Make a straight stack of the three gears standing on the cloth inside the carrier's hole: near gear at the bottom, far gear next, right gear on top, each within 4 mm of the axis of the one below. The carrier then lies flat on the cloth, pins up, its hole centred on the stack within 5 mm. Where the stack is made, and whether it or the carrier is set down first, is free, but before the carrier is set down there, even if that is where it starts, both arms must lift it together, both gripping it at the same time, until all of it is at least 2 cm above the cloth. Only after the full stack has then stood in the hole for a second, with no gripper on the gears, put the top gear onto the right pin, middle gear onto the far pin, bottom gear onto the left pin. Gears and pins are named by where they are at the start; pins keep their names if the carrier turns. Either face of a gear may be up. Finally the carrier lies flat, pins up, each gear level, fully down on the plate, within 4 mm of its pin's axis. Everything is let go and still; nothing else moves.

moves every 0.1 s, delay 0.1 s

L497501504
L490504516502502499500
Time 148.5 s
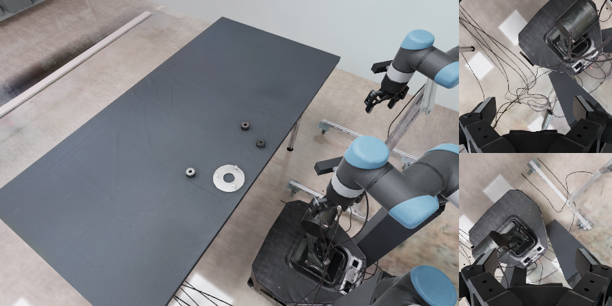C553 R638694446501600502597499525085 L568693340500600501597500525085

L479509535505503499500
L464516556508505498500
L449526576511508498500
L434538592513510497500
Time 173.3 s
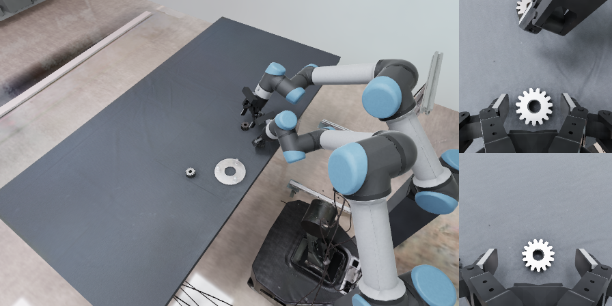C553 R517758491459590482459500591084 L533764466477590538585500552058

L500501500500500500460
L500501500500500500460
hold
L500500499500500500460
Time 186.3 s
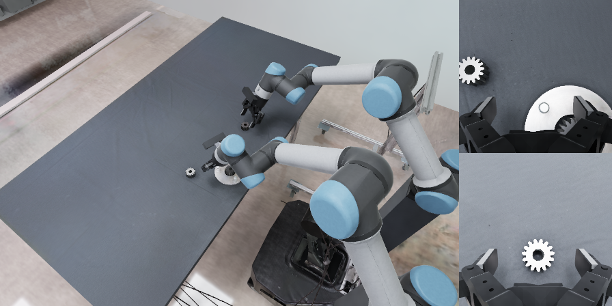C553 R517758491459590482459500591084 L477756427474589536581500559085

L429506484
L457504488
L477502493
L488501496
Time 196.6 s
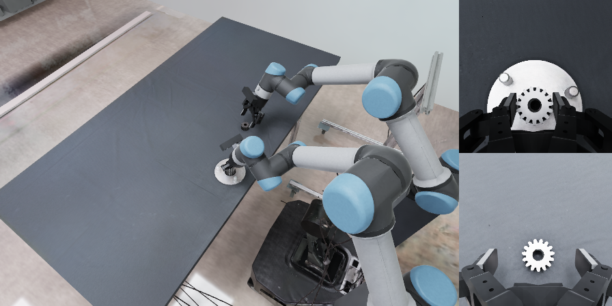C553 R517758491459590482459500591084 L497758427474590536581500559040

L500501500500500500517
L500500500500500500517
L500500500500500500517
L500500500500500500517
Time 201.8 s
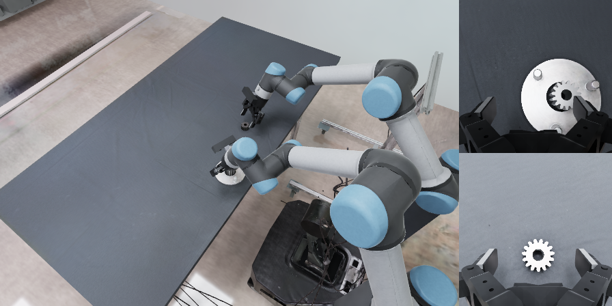C553 R517758491459590482459500591084 L487748413474590535581500559085

L455472422
L471478449
L481483467
L491489486
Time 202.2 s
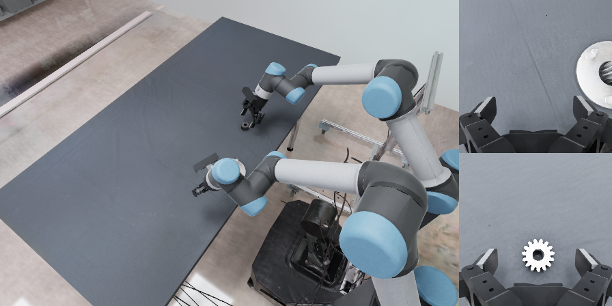C553 R517758491459590482459500591084 L475742391474590535581500559085

L497493499
L501496506
L503499509
L504500510
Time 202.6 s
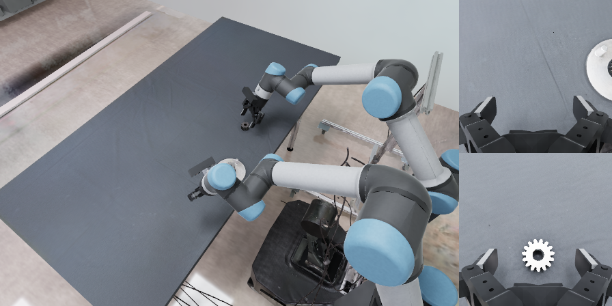C553 R517758491459590482459500591084 L472739387474590536581500559085

L503501508
L502502506
L501502503
L500502500
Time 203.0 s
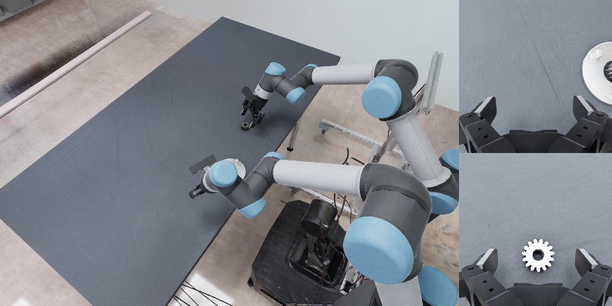C553 R517758491459590482459500591084 L473739389474589536581500559085

L500502499
L500503498
L500503498
L500503498
L500503498
L500502498
L500502498
L500502499
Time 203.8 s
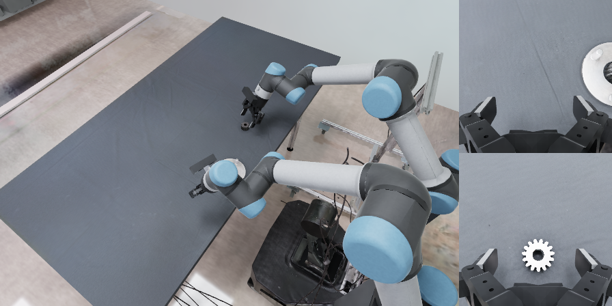C553 R517758491459590482459500591084 L473739389473589536581500559085

hold
hold
hold
hold
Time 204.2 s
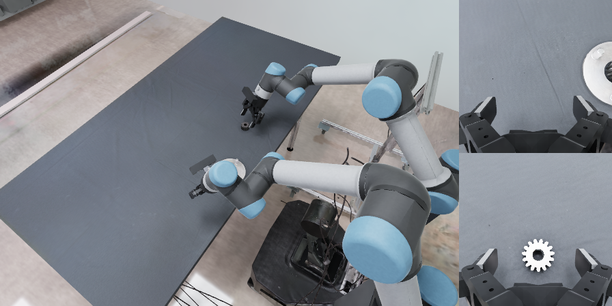C553 R517758491459590482459500591084 L473740389473589536581500559085

hold
R498505500500500500489
R496510500500500500489
R496515500500500500473
R495518500500500500474
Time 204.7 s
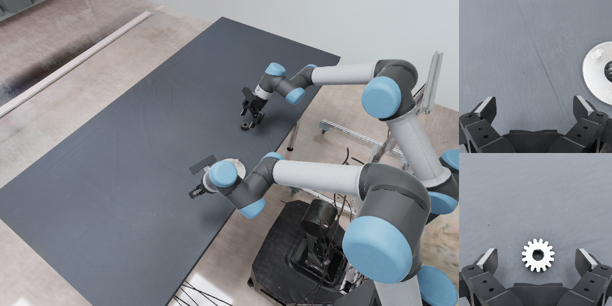C553 R517759491459590482460500591079 L473740389474590536581500559085

R496517500500500500483
R497516500500500500484
R498512500
R498508500
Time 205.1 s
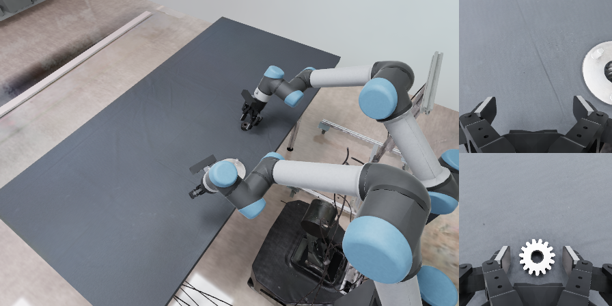C553 R516762491459590482460500591058 L473740389474590536581500559085

R498505500
R498503500
R498502500500500500460
R499501499500500500460
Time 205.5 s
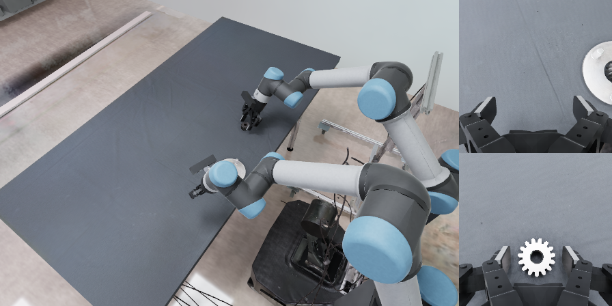C553 R516764492459590482460500591057 L473740389474590536581500559085

R499500499500500500460
hold
R499500500500500500460
R500500500500500500460
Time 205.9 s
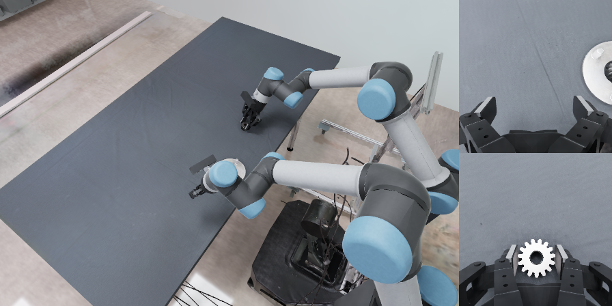C553 R516764491459590482460500591040 L473740389474590536581500559085

R500500500500500500460
R500500500500500500460
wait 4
R500490500
R500479500
R498462493
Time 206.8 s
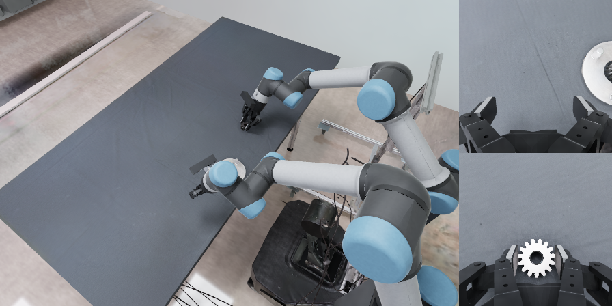C553 R516764491460590482460500591040 L473740389474590536581500559085

R496445486
R494441482
R493442480
R495456484
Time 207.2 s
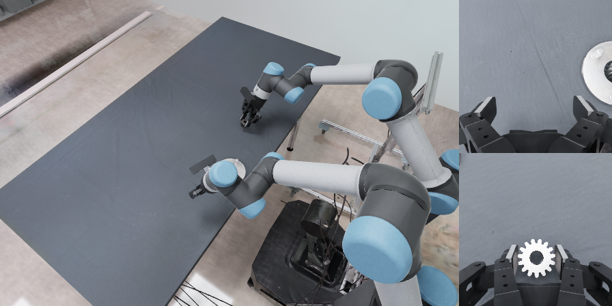C553 R515755489460590482460501591040 L473740389474590536581500559085

R496469489
R498480494
R499486497
R499490499
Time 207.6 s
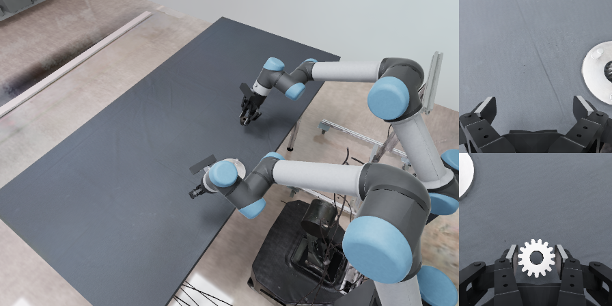C553 R514748486460590482460501591040 L473740389474590536581500559085

R499491500
R499493500
R500495501
R500497501
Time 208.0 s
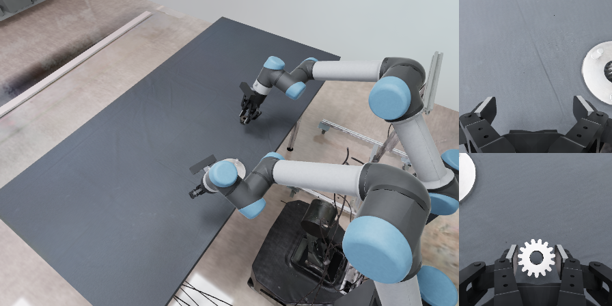C553 R514746485460590482460500591040 L473740389474590536581500559085

hold
hold
hold
hold
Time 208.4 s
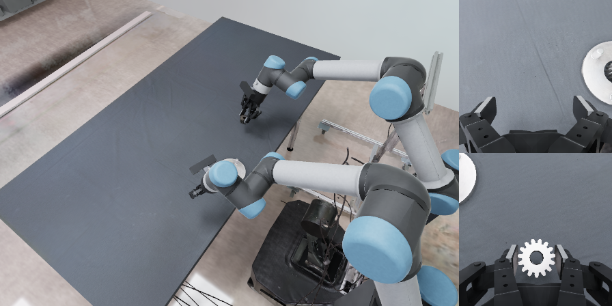C553 R514745485459590482460500591040 L473740389474590536581500559085

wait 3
R493502483
R475504441
R456506385
R459506392
R454506355
R467504388
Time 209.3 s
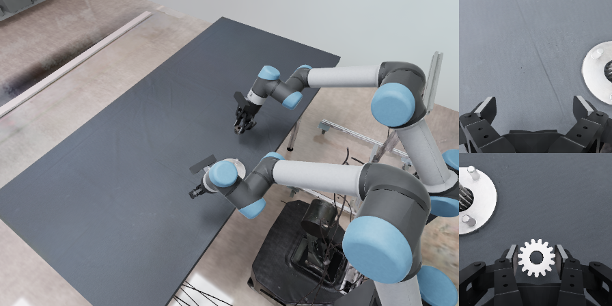C553 R506746466459590482460500591040 L473740389474590536581500559085

R469503372
R476502386
R484501413
R490500441
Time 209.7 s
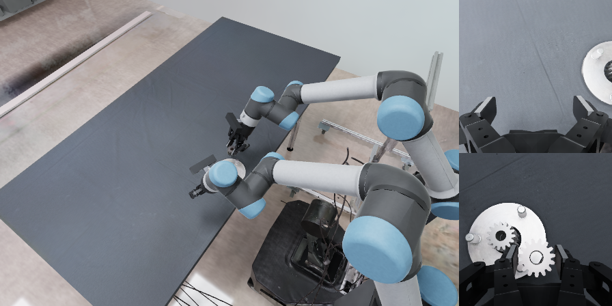C553 R498747438460590482460500591040 L473740389474590536581500559085

R496500466
R498500482
R500500491
R500499495
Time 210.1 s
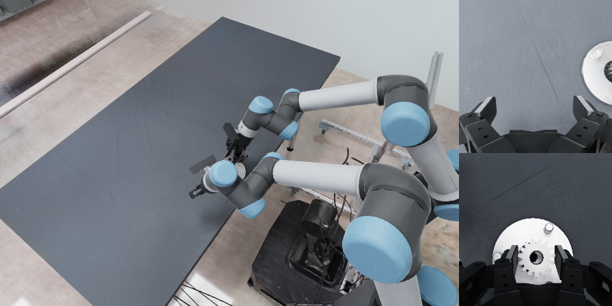C553 R497748427460590482460500591040 L473740389474590536581500559085

R500499497
hold
hold
hold
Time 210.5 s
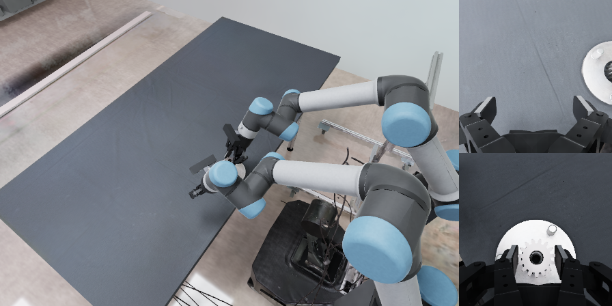C553 R497747426459590482460500591040 L473740389474590536581500559085

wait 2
R501504501
R501508501
R501509501
R501510501
R501510501
R501510501
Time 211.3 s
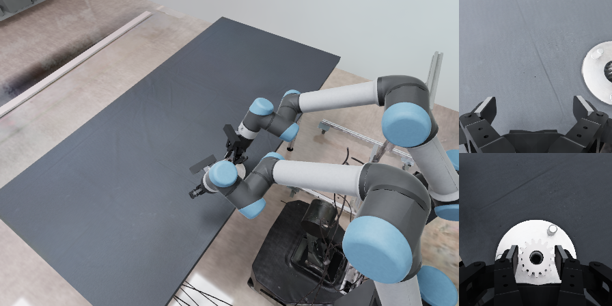C553 R497748426459589482460499591040 L473740389474590536581500559085

R501509501
R501509501
R501509501
R501508501
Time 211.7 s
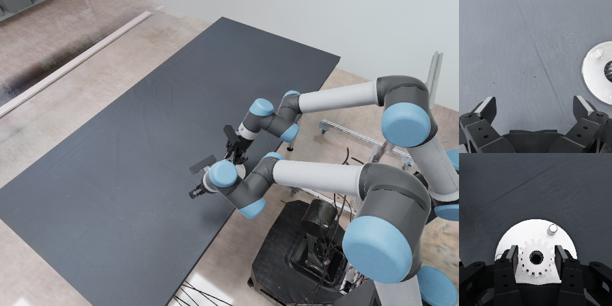C553 R497749426459589482460499591040 L473740389474590536581500559085

R501507501
R500505501
R500503501
hold
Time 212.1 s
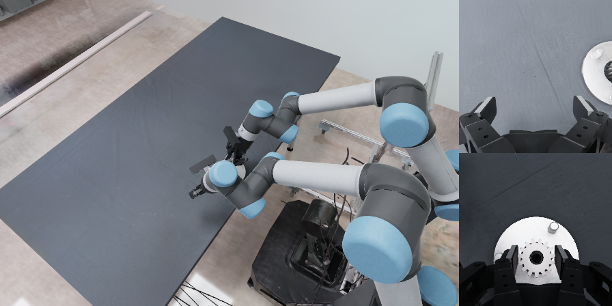C553 R497751426459590482460500591040 L473740389474590536581500559085

R500500500500500500517
R500500500500500500517
R500500500500500500517
R500500500500500500517
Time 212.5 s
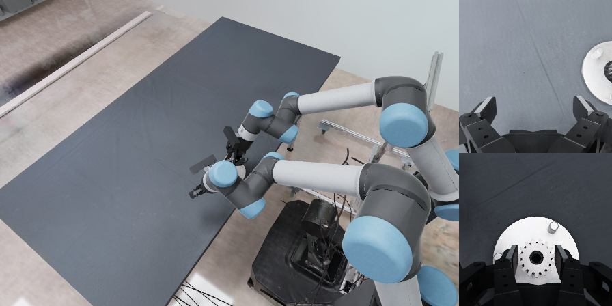C553 R497751426459590482460500591041 L473740389474590536581500559085

R500500500500500500514
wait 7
R500492500
R500484500
R500477500
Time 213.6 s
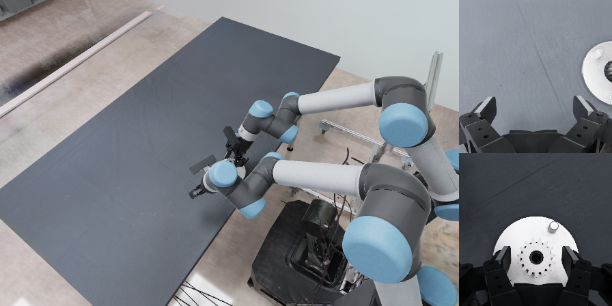C553 R497751426460590482460500591056 L473740389474590536581500559085

R500470500
R499473500
R499479500
R499485500
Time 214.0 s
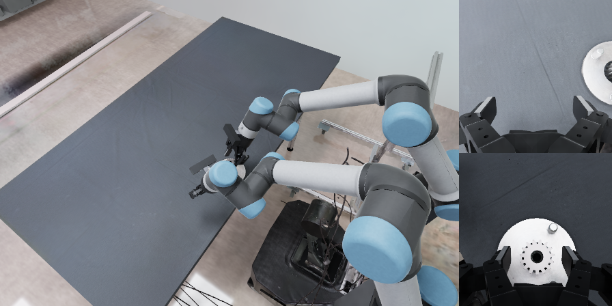C553 R497747426460590482460500591056 L473740389474590536581500559085

R499489500
R499491500
R499492500
R499493500
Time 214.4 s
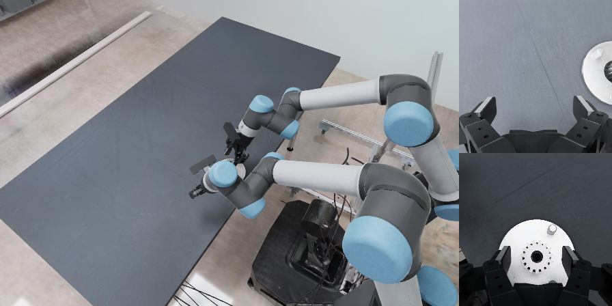C553 R497745426460590482460500591056 L473740389474590536581500559085

R499495500
R499497500
hold
hold
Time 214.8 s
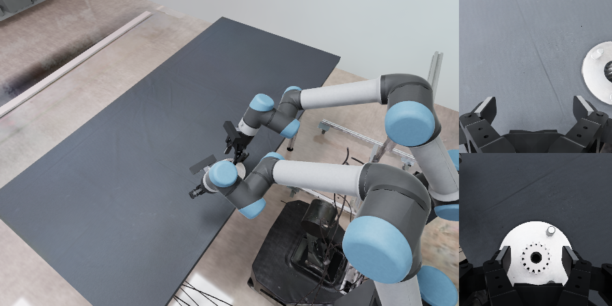C553 R497743426459590482460500591056 L473740389474590536581500559085

hold
R500502500
R500502500
R500502500
R501502500
R501502500
R501502500
R500502500
R500502499
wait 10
R500504500
R500509500
R500513500
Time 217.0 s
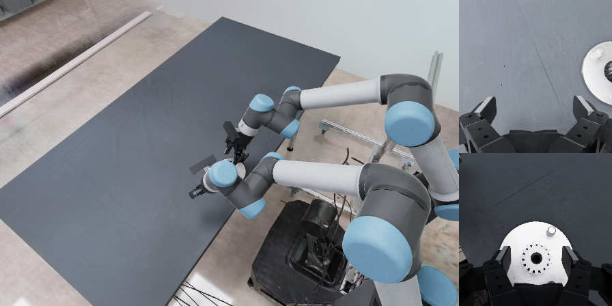C553 R497744426459590482460500591056 L473740389474590536581500559085

R500517500
R500517500
R500517500
R500514500
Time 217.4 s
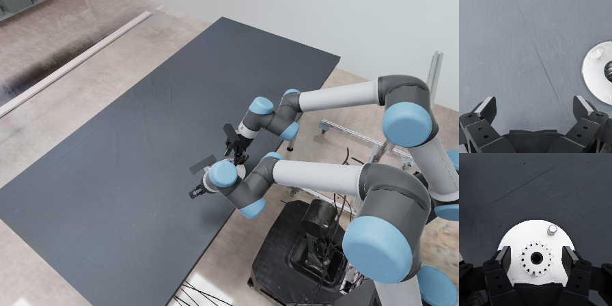C553 R497748426459590482460500591056 L473740389474590536581500559085

R500513500
R500509500
R500506500
R500503500
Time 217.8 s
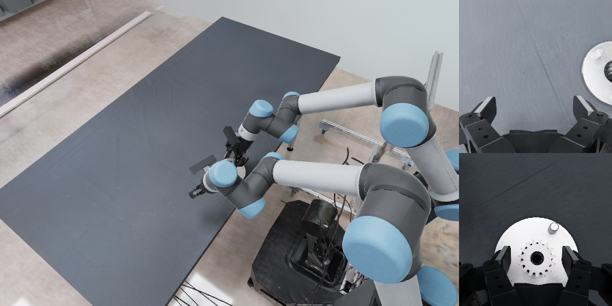C553 R497751426459590482460500591056 L473740389474590536581500559085

hold
R499500500500500500460
R499500500500500500460
R500499500500500500460
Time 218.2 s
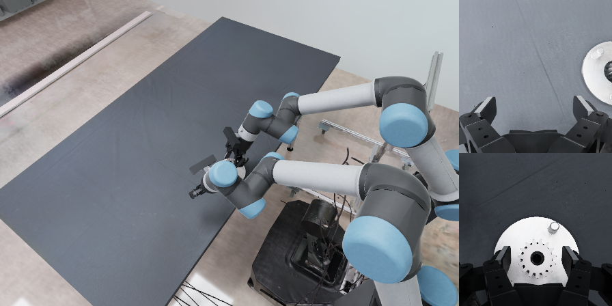C553 R497751426459590482460500591056 L473740389474590536581500559085

hold
R499498501500500500460
R500498501500500500460
R500498501500500500460
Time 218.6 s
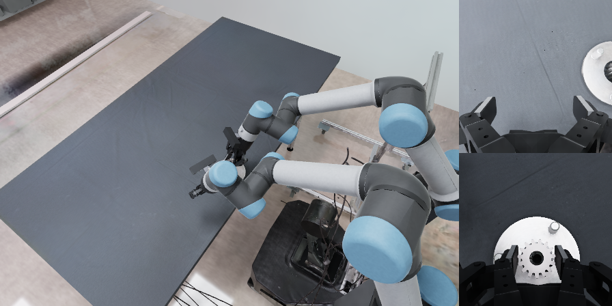C553 R497752426460590482460500591040 L473740389474590536581500559085

R500499501500500500460
R499499501
R499499501
R499499500
R500499500
R500494500
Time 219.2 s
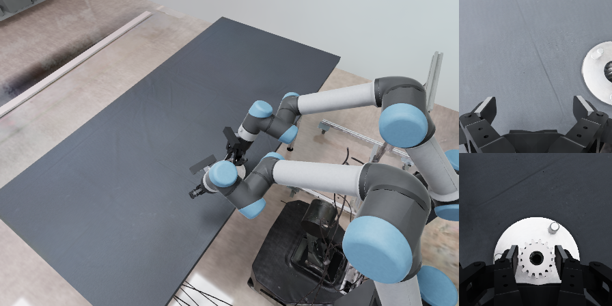C553 R497751426460590482460500591040 L473740389474590536581500559085

R500489500
R501484501
R502480502
R505482507
R507485511
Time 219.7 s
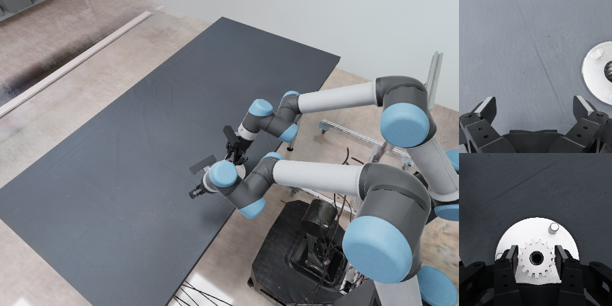C553 R497749426460590482460500591040 L473740389474590536581500559085

R510489515
R512492517
R513494518
R513495518
